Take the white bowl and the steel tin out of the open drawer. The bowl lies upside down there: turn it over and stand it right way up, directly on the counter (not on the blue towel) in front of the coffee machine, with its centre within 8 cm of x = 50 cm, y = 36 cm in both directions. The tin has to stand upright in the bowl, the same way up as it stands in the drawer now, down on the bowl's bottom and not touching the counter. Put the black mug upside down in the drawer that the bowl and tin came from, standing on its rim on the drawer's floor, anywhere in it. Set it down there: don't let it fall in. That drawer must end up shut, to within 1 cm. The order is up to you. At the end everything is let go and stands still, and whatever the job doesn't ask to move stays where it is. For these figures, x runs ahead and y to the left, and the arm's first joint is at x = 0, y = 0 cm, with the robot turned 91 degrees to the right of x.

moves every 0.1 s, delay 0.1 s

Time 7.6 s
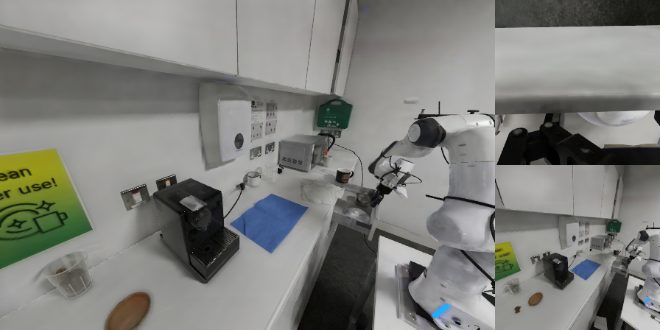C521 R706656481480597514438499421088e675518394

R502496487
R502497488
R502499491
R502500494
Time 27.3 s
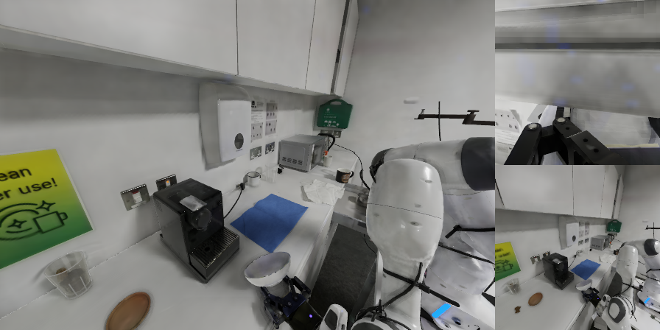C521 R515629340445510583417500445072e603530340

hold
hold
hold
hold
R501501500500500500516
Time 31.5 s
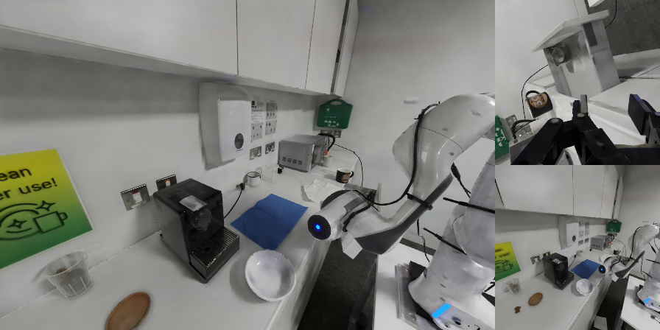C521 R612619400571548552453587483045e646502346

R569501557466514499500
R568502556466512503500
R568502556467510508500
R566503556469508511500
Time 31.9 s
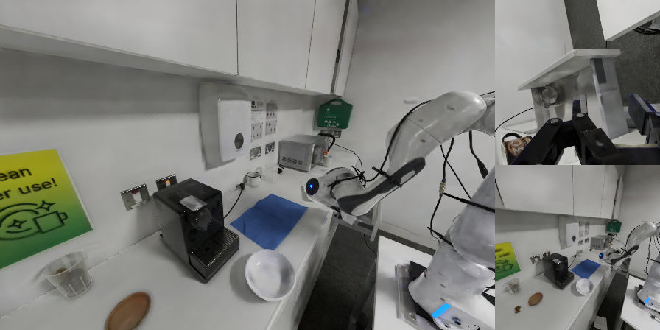C521 R633619419578559523451579464045e652501349

R564504557472506515500
R561504560474505517500
R558506562477504519500
R556508565479504520500
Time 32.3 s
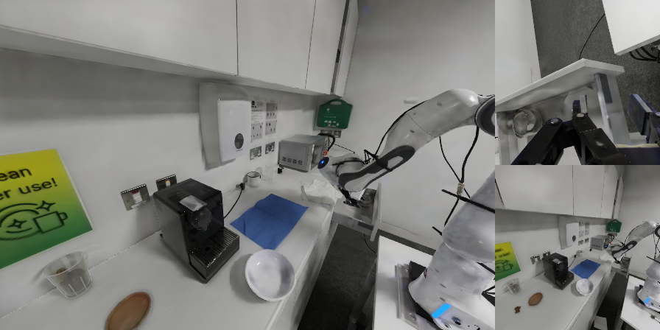C521 R654620437569572500438560450045e657501355

R554513569483503521500
R553517572485502521500
R553521575488500521500
R553523577490499522500
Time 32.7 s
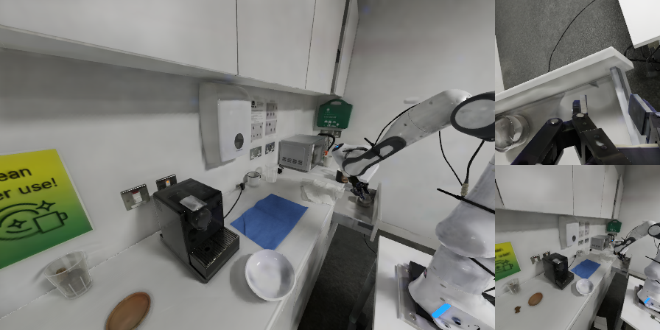C521 R672621456553584487425539446045e661503365

R554525579493497522500
R555525580496496522500
R555526582499494523500
R555526582502493523500e523539564
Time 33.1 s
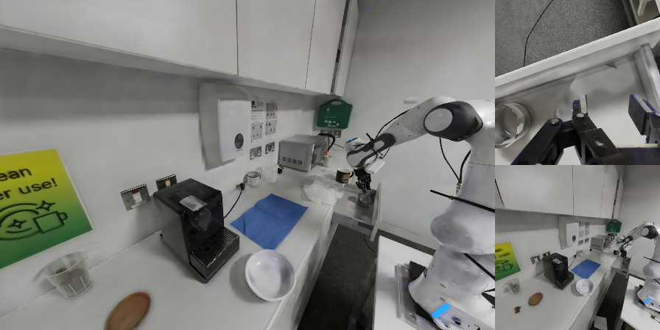C521 R689626476534593484420520443045e666509380

R555527583505492523500e527542561
R556527584508491523500
R554530580510490521500
R553533576511490520500
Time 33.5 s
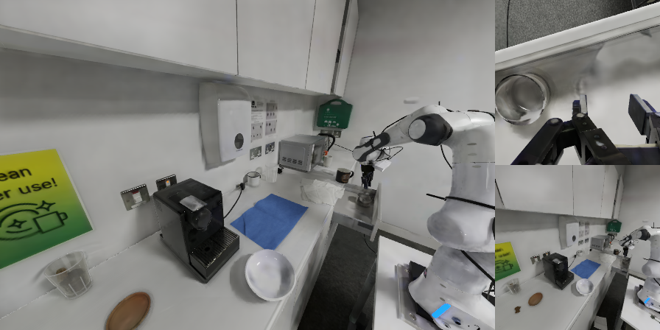C521 R705630497513599492421506439045e673518394

R540545560508492515500
R527555547506494511500
R514557534503496507500
R505554526502497505500
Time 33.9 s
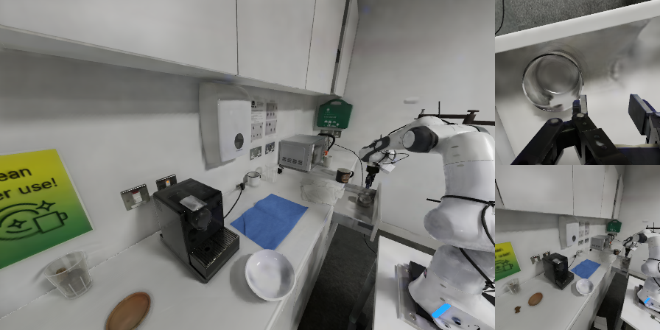C521 R716642510503600499424501435045e681529404

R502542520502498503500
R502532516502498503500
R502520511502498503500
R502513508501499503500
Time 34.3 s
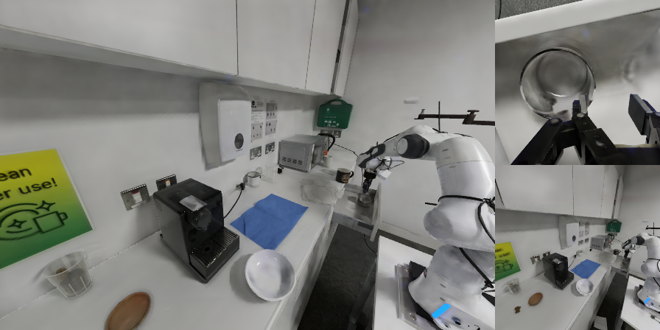C521 R716651513503600499424501435045e683536409

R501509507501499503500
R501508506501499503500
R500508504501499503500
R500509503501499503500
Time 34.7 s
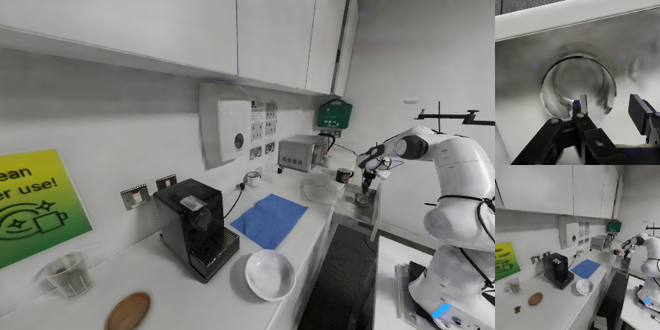C521 R717651514503600499424502435045e684537410

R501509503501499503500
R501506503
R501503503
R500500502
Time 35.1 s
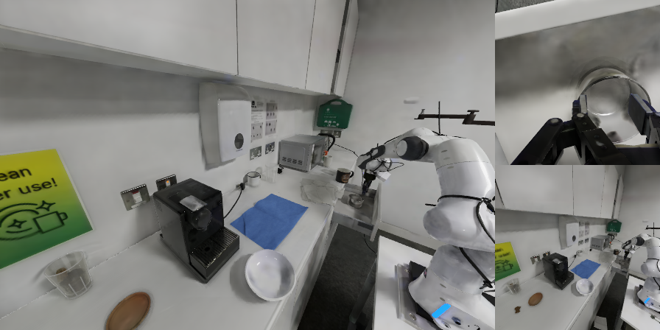C521 R717654515500600500425500434045e685539410

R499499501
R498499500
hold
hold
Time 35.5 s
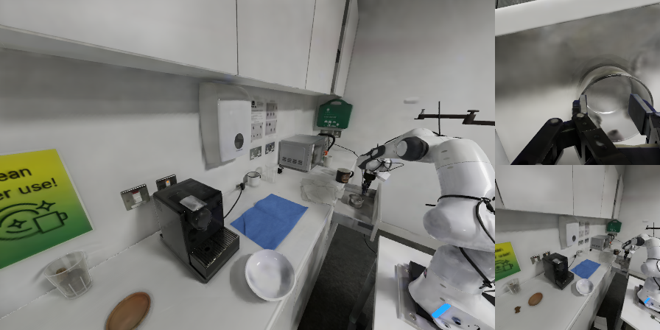C521 R717654516500600500425500434045e685539411

R500499498
R500499498
R500499498
R500499498
R500499498
R500499498
R500499498
R500499498
R500499498
R500499498
R500499498
R500500497499496500500
R499500496499491500500
R498502494499484500500
R498502493500478500500
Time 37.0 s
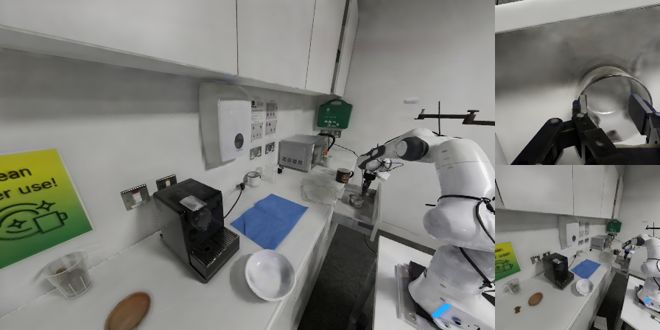C521 R717654515500600500429500429045e685539411

R497503491500471500500
R497503490500466500500
R498503488500462499500
R498503488500461499500
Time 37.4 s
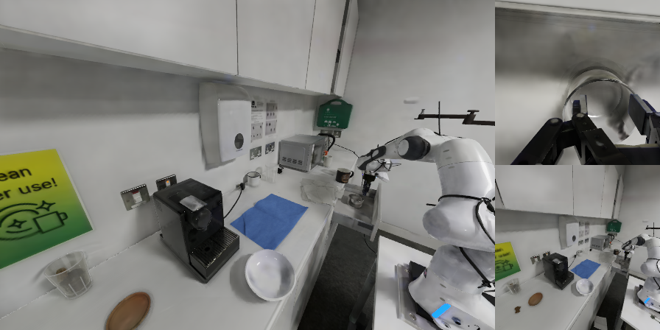C521 R716656513500600500454500411045e686538410

R497503488500460500500
R497503488500459500500
R498502488500459500500
R498502489500460500500
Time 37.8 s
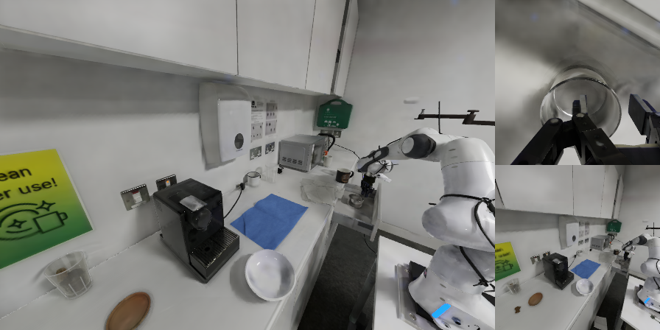C521 R715657510500600499493499400045e689537408

R497507490501463500500
R496511492501466500500
R495520495501472500500
R495527497500477500500
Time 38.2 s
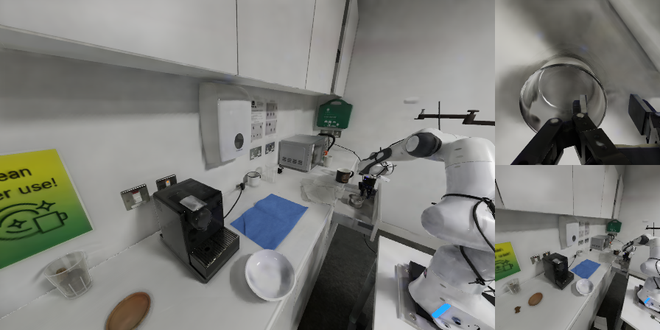C521 R713660508500600499527500404045e691537407

R497531500501485500500
R500534503501491500500
R502530504501495500500
R503524505501497500500
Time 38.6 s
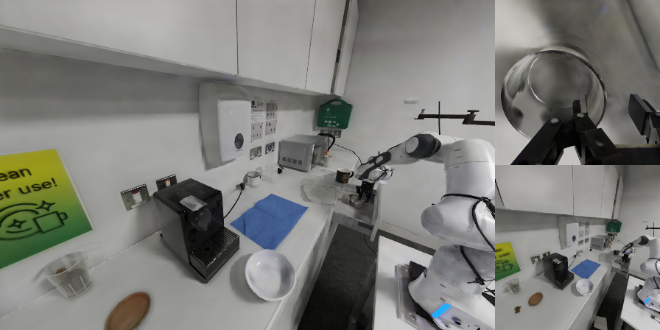C521 R711668506500600499538499408045e692539408

R504515506
R505508507
R505504507
R505503507
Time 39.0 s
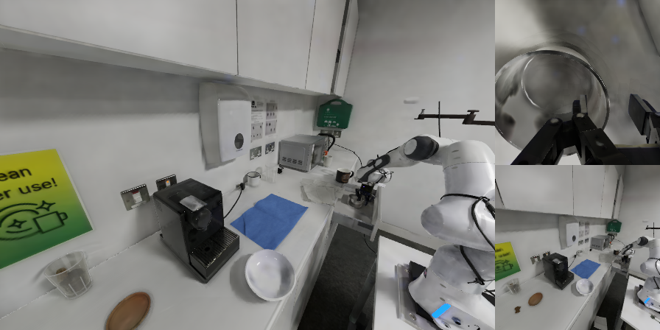C521 R711671506500600499539499408045e693541409

R504503507501499500460
R503504506500499500460
R501503504500500500460
R500502502500500500466
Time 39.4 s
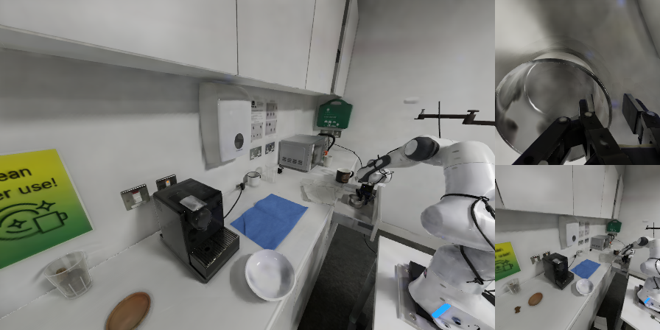C521 R713672508500600500540500408024e694542410

R499501500499500500476
R499499499499500500486
R500499498499500500493
R500502494498500500494
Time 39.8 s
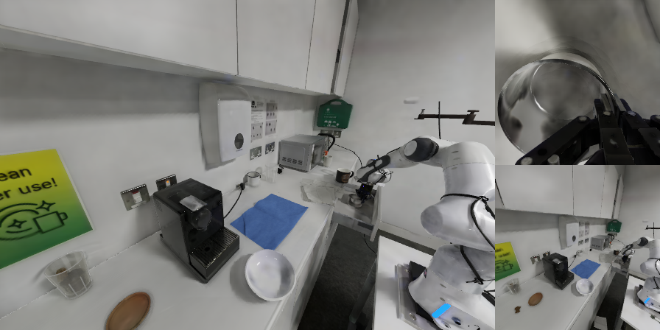C521 R712672509500600501540501408006e694543410

R500502494498500500495
R500502494498500500495
R500503494
R500503494
R500503494
R500502494
R501495493
R502487492
R502479492
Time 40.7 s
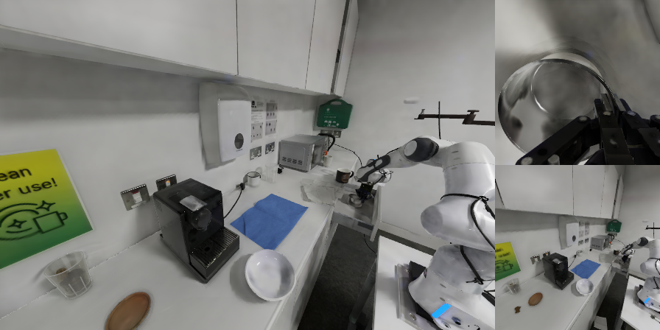C521 R713671509500600501540501408005e694543410

R503471492
R502470494
R501469496
R498475496
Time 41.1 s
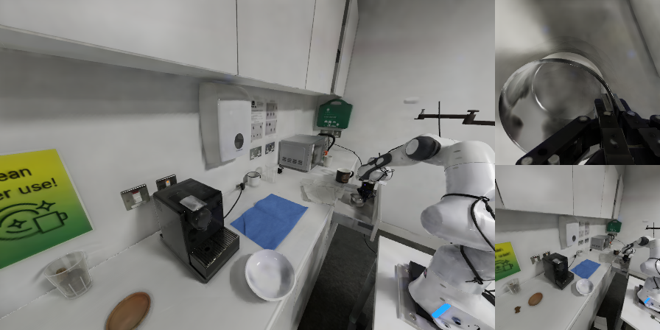C521 R714666508500600499540499408005e694541409

R497481496
R496486496
R496488496
R496488496
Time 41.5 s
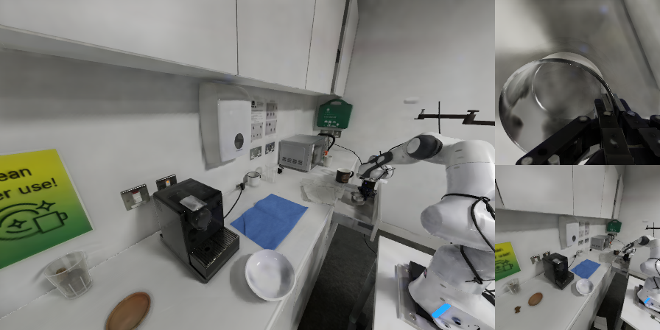C521 R715665508501600499540498408005e694539408

R496488496
R496488497
R497491498
R498495499
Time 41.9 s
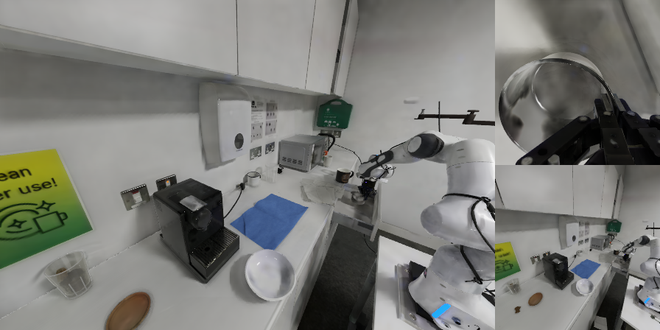C521 R714662507501600499540499409005e693538407

hold
R499502501
R500503502
R500502503
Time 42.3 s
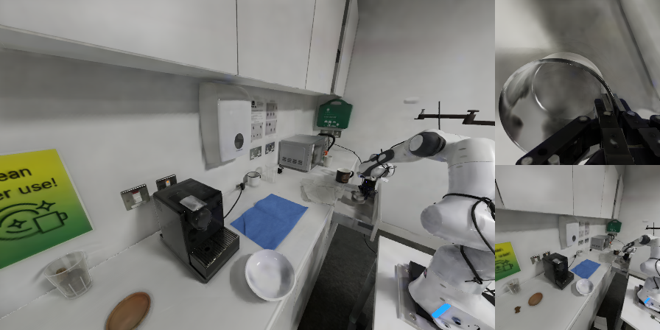C521 R713662506500600499540499408005e693536406

R501502503
R501502503
R501502503
R500502502
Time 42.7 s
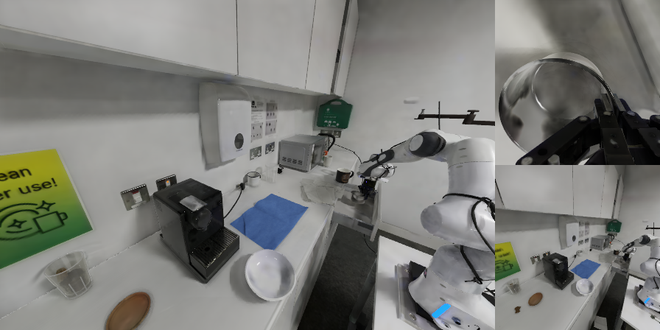C521 R713662506500600500540500408005e693536406

R500502502
R500502502
R500502502
R500502502
R500501502
R501501502
R501500502
R501500502
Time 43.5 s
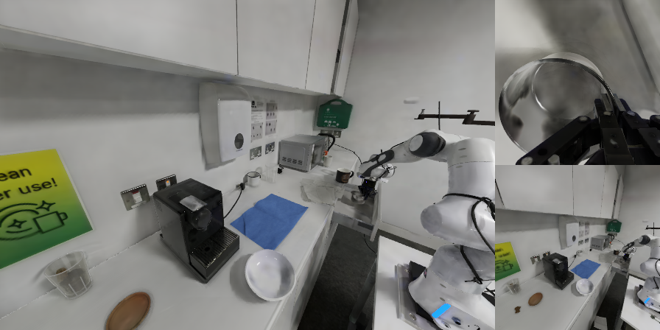C521 R713662507500600500540500408005e693536406

R501499502
R501490500
R501480497
R501464492
R501448486
R496430474497501500495
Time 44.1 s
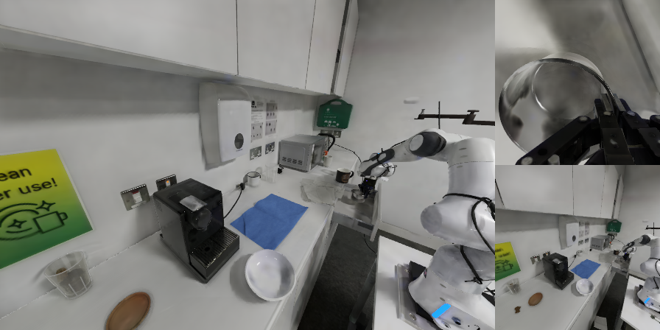C521 R714657508500600502540501408005e692533404

R491419464494502499495
R472428444487504495495
R455441428480507492495
R443454417477511487495
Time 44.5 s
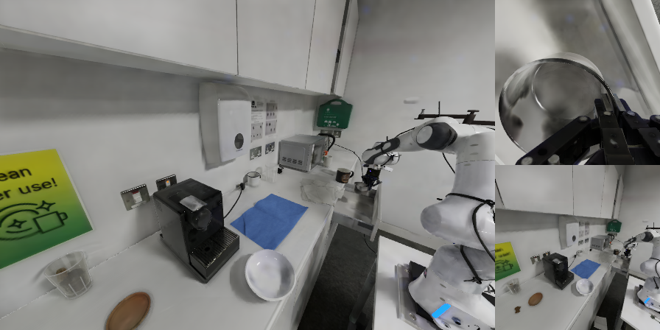C521 R710636500501600493538493408005e687524397

R440461413476513483495
R443463414478514480495
R447462415480514478495
R450461417484514476495
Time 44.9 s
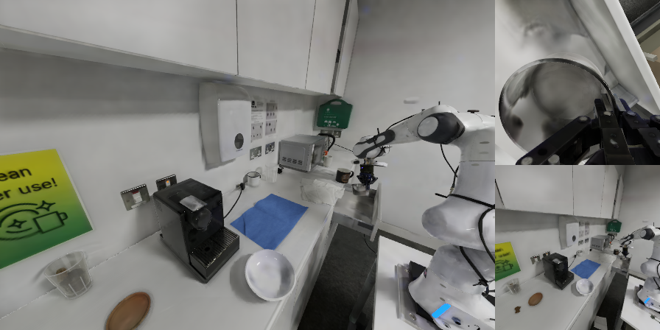C521 R690627479512594469526467409005e676515389

R450460419486514475495
R450459421489513475495
R450459423491512474495
R450460426494511474495
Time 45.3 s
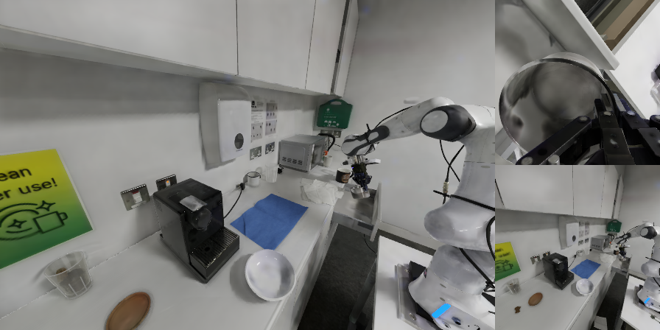C521 R671617459525585454508451413005e667509382

R450461427497510474495
R449463429500509475495
R447464429502509476495
R445466430504509478495
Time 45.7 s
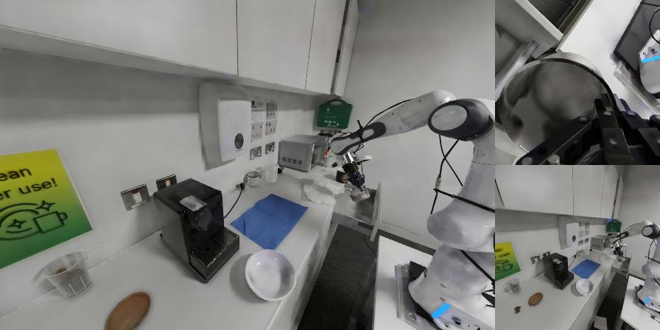C521 R652608440538577448491447415005e660505373

R443468432506508479495
R442472435509507481495
R440476437511505483495
R439480440512504485495
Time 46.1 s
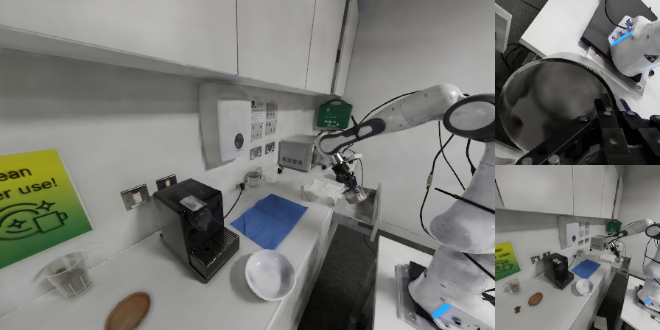C521 R630601422547573450480454414005e655503364

R438484442513503488495
R437487445515503491495
R437490447516503493495
R435492450518503496495
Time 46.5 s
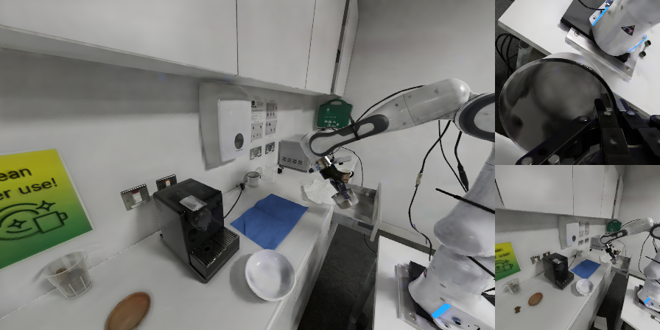C521 R607598405552574458478464409005e651502358

R432493454519503498495
R430494456520504501495
R428495456520505503495
R427497456520507506495
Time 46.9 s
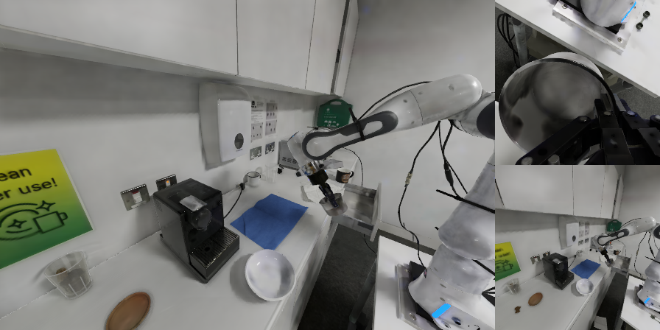C521 R585598389550582470478479405005e648502353

R426498456519507507495
R426499456518508510495
R425500455517509511495
R425500454516510513495
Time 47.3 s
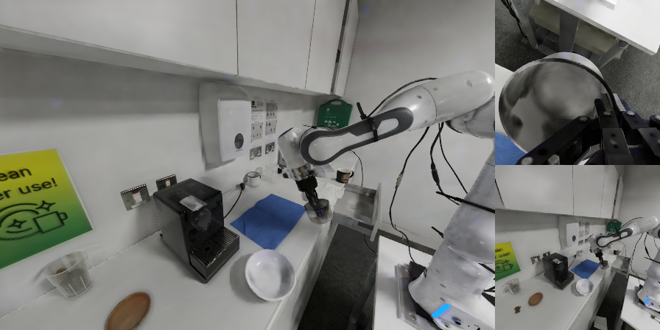C521 R562598374538591483477492403005e645503351

R425500454515511515495
R428500457514511516495
R431501461514510516495
R439501466512510515495
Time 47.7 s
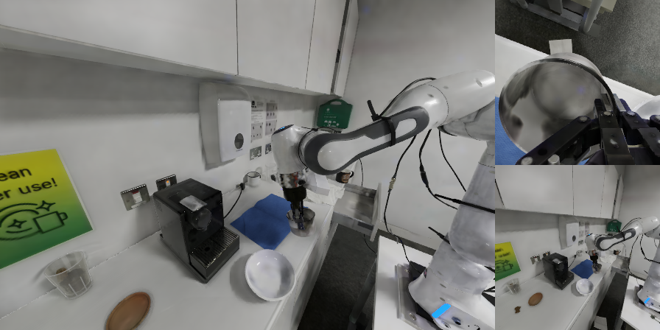C521 R539598358520598492470498405005e642504350

R445501470510509514495
R455501476507508512495
R462501481506507510495
R472500487505507507495e490504499
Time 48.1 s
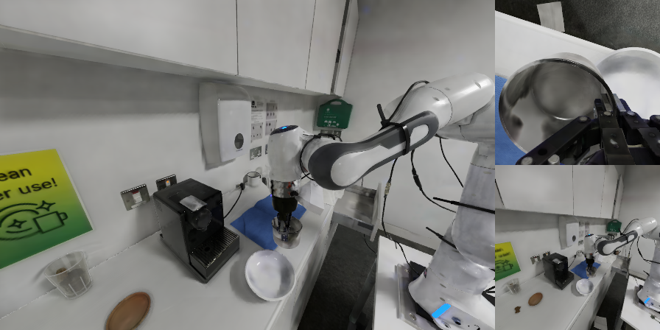C521 R524598347505600496465498406005e638505351

R479500492505506506495e492503498
R488500498505505503495
R494499503505504502495
R498499506504503500495
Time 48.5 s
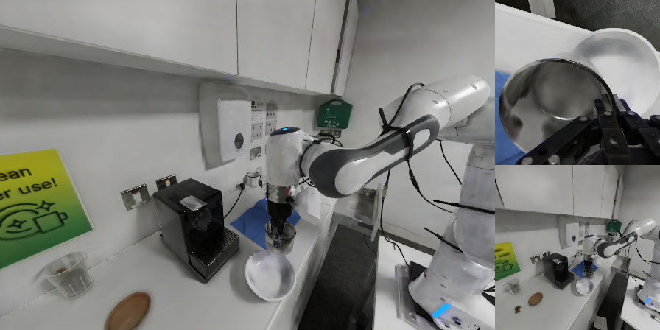C521 R519598343500600497463497407005e637506351

R499499507504503500495
R499499507504503500495
R500500507504503500495
R500500505503502500495
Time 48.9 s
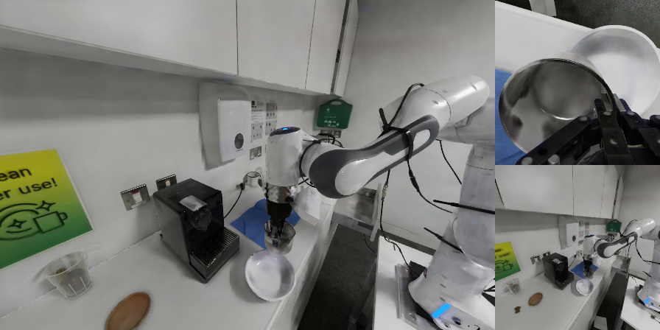C521 R519598344500600498461498408005e636506351

R501500503
hold
hold
hold
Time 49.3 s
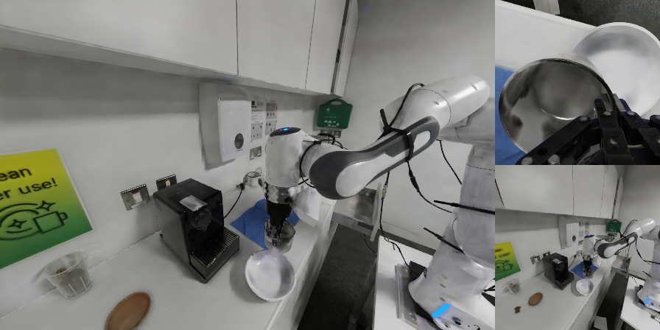C521 R519598345500600500460500408005e636506351

R497502493501500499495
R493506486
R487512474503500498495
R482518465503500497495
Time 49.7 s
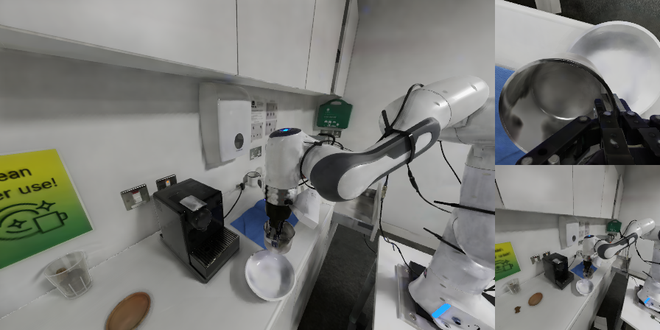C521 R517600341499600503460503408005e633507352

R479525460503500497495
R478531459502500496495
R483536471501500496495
R488539483500501496495
